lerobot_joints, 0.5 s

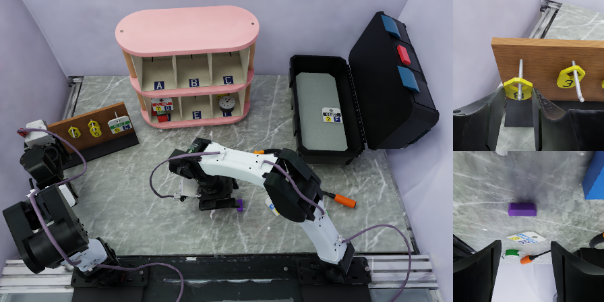R joints 60 126 100 -79 8 -31, 204 -34 58, 1 -27 -96, 100 3 0, 52. L joints 33 81 23 45 10 1, 345 498 136, 91 39 -18, 40 -92 2, 27. Camera -185 13 961, 52 -3 -85, -2 -100 2
{"right_j1.pos": 59.5, "right_j2.pos": 125.8, "right_j3.pos": 99.8, "right_j4.pos": -79.0, "right_j5.pos": 8.0, "right_j6.pos": -30.9, "right_grip.pos": 60, "left_j1.pos": 33.4, "left_j2.pos": 80.7, "left_j3.pos": 23.3, "left_j4.pos": 44.6, "left_j5.pos": 10.2, "left_j6.pos": 1.3, "left_grip.pos": 31}

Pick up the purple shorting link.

{"right_j1.pos": 59.5, "right_j2.pos": 125.8, "right_j3.pos": 99.8, "right_j4.pos": -79.0, "right_j5.pos": 8.0, "right_j6.pos": -30.9, "right_grip.pos": 60, "left_j1.pos": 33.0, "left_j2.pos": 82.7, "left_j3.pos": 23.0, "left_j4.pos": 46.4, "left_j5.pos": 9.7, "left_j6.pos": 1.5, "left_grip.pos": 0}
